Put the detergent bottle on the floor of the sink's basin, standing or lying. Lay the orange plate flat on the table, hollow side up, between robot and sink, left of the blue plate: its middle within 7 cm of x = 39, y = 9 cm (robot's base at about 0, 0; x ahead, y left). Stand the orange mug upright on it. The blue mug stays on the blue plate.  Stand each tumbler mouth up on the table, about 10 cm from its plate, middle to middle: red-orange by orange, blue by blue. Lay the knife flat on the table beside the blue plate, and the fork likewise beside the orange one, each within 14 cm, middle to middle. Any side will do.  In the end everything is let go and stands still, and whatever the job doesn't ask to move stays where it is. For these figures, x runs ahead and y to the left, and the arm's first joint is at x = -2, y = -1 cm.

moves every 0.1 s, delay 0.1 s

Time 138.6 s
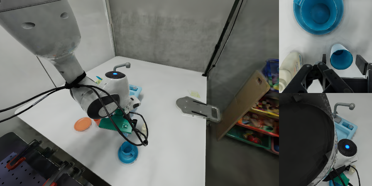C539 R477635331500600499403500523063e434474291

hold
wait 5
R496486497
R492472493
R502453494
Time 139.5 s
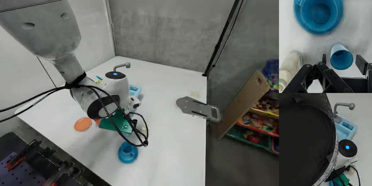C539 R477635331500600500403500523063e433473290

R513436496
R530433498499500501495
R542435499499500501495
R546449500499500501495
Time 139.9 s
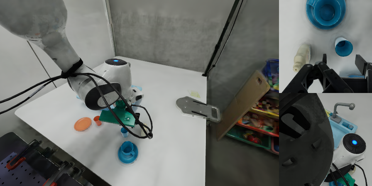C539 R482621332501600501403501523059e430466284

R545463502
R530480502
R527493504498500502500
R525501505498500503500
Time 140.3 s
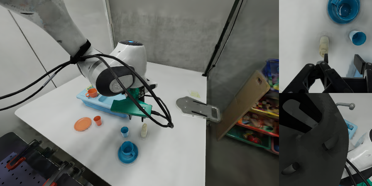C539 R494609331502600501403502523056e429462279

R526505506498500503500
R522507505
R517511504
R512514504
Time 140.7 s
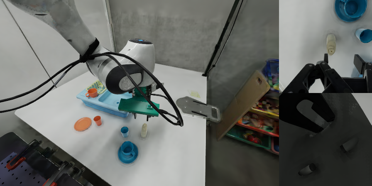C539 R500609332502600501403501523056e431464280

R509515504
R508514503
R508513503
R509511503
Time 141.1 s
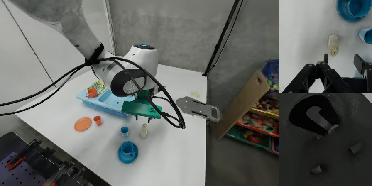C539 R501613332501600500403501523056e434467281

R509511503
R509509504
R508507504
R507505504
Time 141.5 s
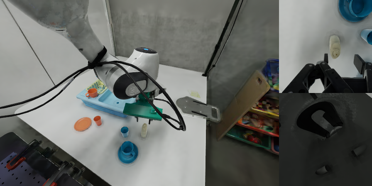C539 R502616332500600500403500523056e435469282

R506503503
R506502503
R505501502
R503501501
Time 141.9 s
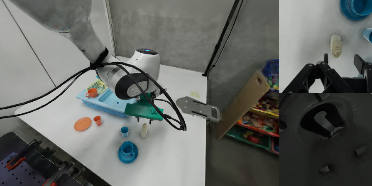C539 R503616333500600500403500523056e436470282

hold
hold
R499499498
R499499498
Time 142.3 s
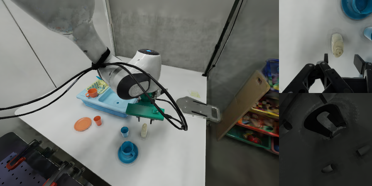C539 R504617333500600500403500523056e437471283

hold
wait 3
R501513501500502499500
R502527503500503499500
R502541503500505499500
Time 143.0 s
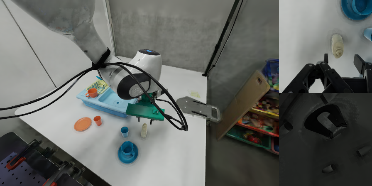C539 R504618333499600499403499523056e437472283

R504551505500507499500
R504544506500506498500
R505532506501505497500
R504518506501503497500
